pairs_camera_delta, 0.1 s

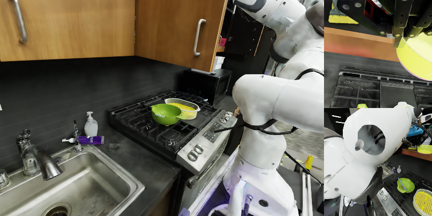R 40 -389 815, -32 61 72, 61 -45 65, 5. Camera 727, 9 -91 -41

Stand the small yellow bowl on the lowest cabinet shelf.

position x=-56 y=-30 z=+4 rotation rx=+1.1 ry=-10.8 rz=-6.4 grip=-4
